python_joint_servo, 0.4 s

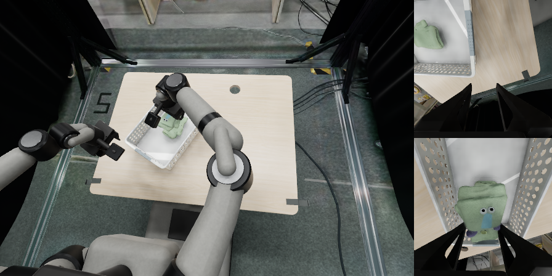R joints -90 16 -76 -69 2 -20 -80, 531 28 111, 0 1 -100, 46 89 1, 62. L joints -104 82 -92 -123 6 3 -71, 373 219 141, 10 -5 -99, -88 46 -11, 48. Torso joints 280. Base. Camera 174 -214 801, 36 14 -92, 13 -99 -10
right.servo_j([-1.575, 0.286, -1.323, -1.202, 0.037, -0.342, -1.389])
right.gripper.move(0.062)
left.servo_j([-1.813, 1.434, -1.600, -2.149, 0.107, 0.054, -1.244])
left.gripper.move(0.048)
torso.move(0.280)
base.move(0.000, 0.000, 0.000)

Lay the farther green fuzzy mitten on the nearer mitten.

right.servo_j([-1.517, 0.270, -1.378, -1.217, -0.016, -0.310, -1.312])
right.gripper.move(0.021)
left.gripper.move(0.049)
